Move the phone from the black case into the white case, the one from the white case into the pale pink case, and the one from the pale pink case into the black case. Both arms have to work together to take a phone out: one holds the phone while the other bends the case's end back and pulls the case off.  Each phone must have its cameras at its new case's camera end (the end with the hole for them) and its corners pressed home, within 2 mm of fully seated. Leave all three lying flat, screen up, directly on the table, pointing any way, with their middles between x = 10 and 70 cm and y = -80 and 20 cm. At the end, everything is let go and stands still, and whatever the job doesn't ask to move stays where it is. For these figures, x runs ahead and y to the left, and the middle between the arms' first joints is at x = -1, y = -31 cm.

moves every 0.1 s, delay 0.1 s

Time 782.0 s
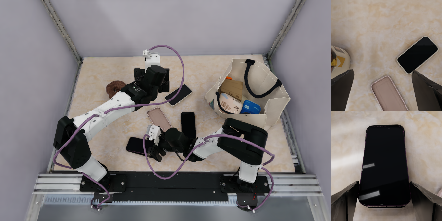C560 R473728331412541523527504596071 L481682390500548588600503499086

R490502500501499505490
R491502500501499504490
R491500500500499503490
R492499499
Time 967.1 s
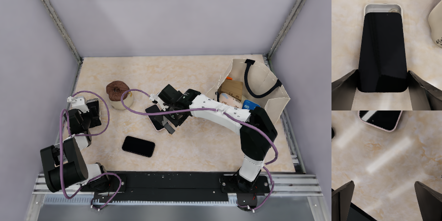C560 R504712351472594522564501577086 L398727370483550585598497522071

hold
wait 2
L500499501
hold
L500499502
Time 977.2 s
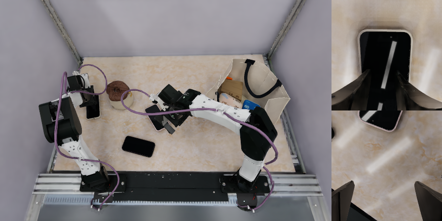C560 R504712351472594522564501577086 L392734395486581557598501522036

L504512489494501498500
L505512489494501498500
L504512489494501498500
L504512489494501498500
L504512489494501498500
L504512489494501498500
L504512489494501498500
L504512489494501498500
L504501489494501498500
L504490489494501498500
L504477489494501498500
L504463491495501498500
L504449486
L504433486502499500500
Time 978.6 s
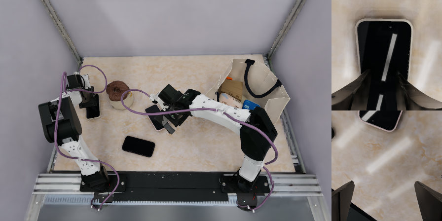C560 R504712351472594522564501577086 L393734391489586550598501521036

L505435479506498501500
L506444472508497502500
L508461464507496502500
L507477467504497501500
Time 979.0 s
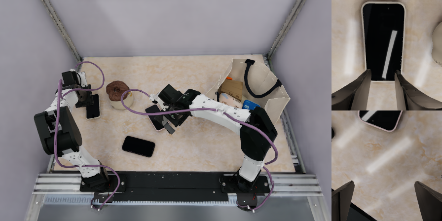C560 R504712351472594522564501577086 L395721384488585550598501521036

L506481471503496500500
L503480478505496500500
L504479478505495501500
L503478480506495501500
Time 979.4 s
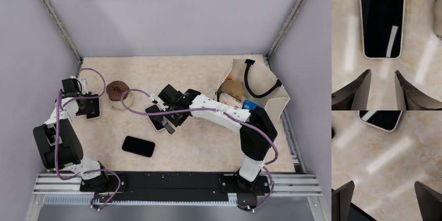C560 R504712351472594522564501577086 L398720373488587548598501522036

L502478485506495501500
L500481488506495500500
L500483492505496500500
L494479496506492500540
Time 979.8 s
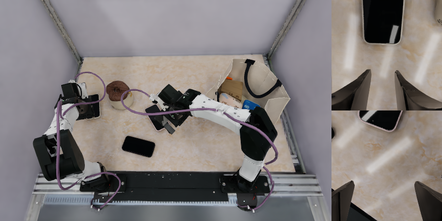C560 R504712351472594522564501577086 L400719367487586549597502523036

L487474498506488501540
L487474500506488501540
L489475502506491501513
L492475506508494501509
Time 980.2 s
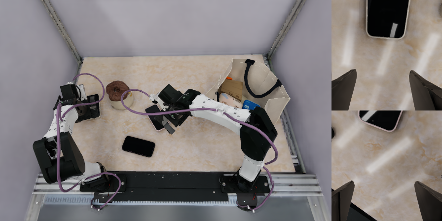C560 R504712351472594522564501577086 L399719364485588546596502528082

L493474509509495501500
L492473510509495502500
L493474510509495502500
L494476509508496502500
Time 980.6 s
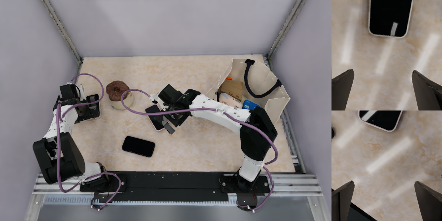C560 R504712351472594522564501577086 L399717364484587546595502531086

L496484506506498501500
L498495502
hold
L500503500
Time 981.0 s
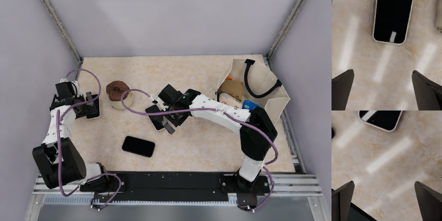C560 R504712351472594522564501577086 L397712366481583552594501533086

L500503500
L500503500
L500503500
L500502500
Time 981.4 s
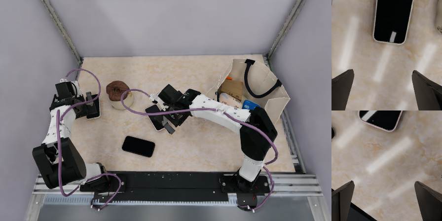C560 R504712351472594522564501577086 L397712366481583552594501534086

L500503500
L500503500
L500502500
L500502500
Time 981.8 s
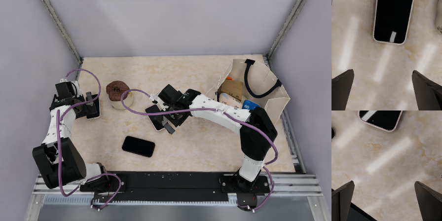C560 R504712351472594522564501577086 L397712366481584552594501534086

hold
hold
hold
hold
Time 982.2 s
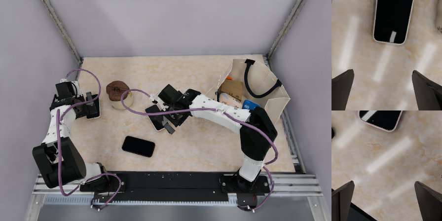C560 R504712351472594522564501577086 L397712366481584552594501534086

done
